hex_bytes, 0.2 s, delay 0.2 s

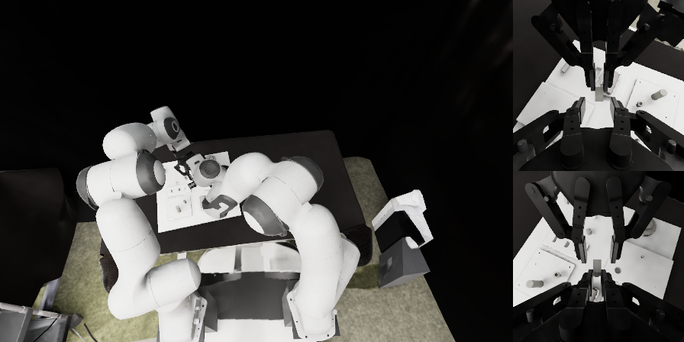R -260 1057 644, -30 87 38, 79 1 61, 11. L -286 1061 679, 36 82 -45, -79 0 -62, 36. Camera 1194, 0 83 55, 100 1 0

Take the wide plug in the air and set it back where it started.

81F8828267D383D82FFFF8589507C98AE6AC5EA913
